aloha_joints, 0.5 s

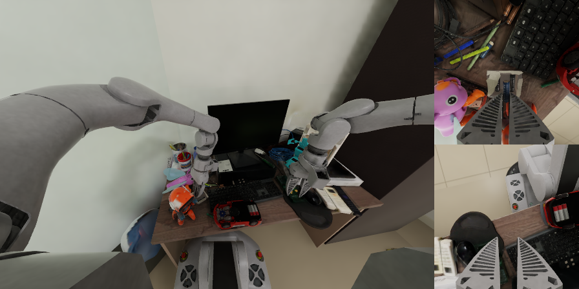R joints 69 -72 -159 -115 -18 40 58, 230 -329 148, 0 0 -100, 20 98 0, 39. L joints -28 11 125 -74 -114 75 5, 290 136 58, -14 20 -97, -81 -59 0, 12. Base. Camera -117 25 645, 84 0 -54, -1 -100 -1
[-0.492, 0.196, 2.186, -1.290, -1.989, 1.311, 0.079, 0.10, 1.208, -1.258, -2.771, -2.014, -0.318, 0.694, 1.006, 0.32, 0.000, 0.000, 0.000]

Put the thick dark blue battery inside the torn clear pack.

[-0.478, 0.193, 2.189, -1.282, -1.948, 1.292, 0.053, 0.00, 1.208, -1.258, -2.771, -2.014, -0.318, 0.694, 1.006, 0.33, 0.000, 0.000, 0.000]
